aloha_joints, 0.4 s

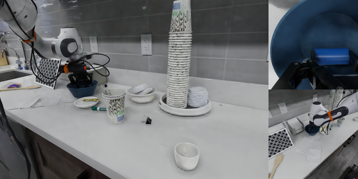R joints 18 44 2 -83 -2 137 -9, 722 259 32, 16 6 -99, -50 86 -3, 60. Camera 138 -575 349, 74 59 -33, 60 -79 -5
[0.316, 0.770, 0.033, -1.452, -0.044, 2.393, -0.149, 0.68]

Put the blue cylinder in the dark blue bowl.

[0.317, 0.789, 0.035, -1.412, -0.050, 2.375, -0.170, 0.22]
